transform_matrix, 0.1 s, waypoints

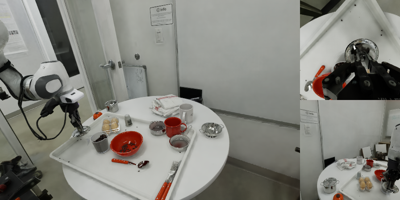R 482 194 136, 3 -3 -100, 60 80 0, 15. Camera 133 -521 583, 72 53 -44, 54 -83 -13
matrix: -0.797 0.603 0.032 0.482 0.603 0.797 -0.028 0.194 -0.042 -0.003 -0.999 0.136; gripper: 0.015

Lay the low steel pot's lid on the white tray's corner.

matrix: -0.772 0.635 0.032 0.434 0.635 0.772 -0.019 0.226 -0.037 0.006 -0.999 0.135; gripper: 0.000
